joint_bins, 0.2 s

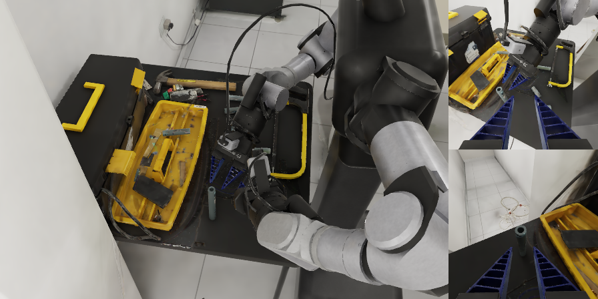R joints -26 -20 50 -104 -33 44 -102, 323 142 140, 32 78 -54, 92 -38 -1, 38. L joints 64 99 19 -131 4 -26 48, 229 205 260, 36 -79 -50, -91 -42 0, 37. Camera 190 763 1080, 11 -62 -78, -98 -19 1

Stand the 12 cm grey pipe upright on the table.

130 133 121 107 150 174 153 94 128 128 128 128 128 128 128 94
